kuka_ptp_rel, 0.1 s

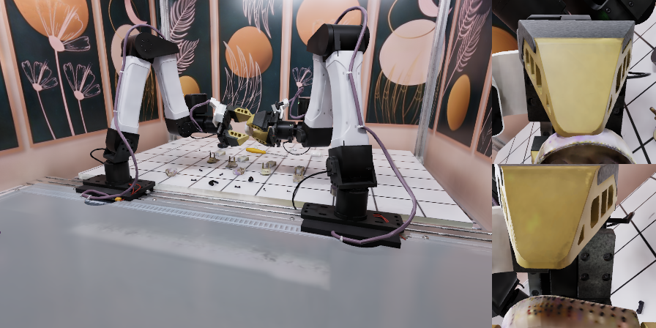R joints 29 109 31 79 -62 45, 255 -2 150, 0 100 0, 72 0 -70, 53. L joints -27 107 29 79 63 44, 251 11 155, 0 -100 0, -70 0 -71, 65. Camera -599 -283 295, 91 32 -28, 33 -94 0

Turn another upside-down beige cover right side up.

R: GRIP(13.1)
L: PTP_REL {A1 0.02, A2 0.01, A3 0.01, A4 -0.07, A5 -0.07, A6 0.12}
L: GRIP(60.6)
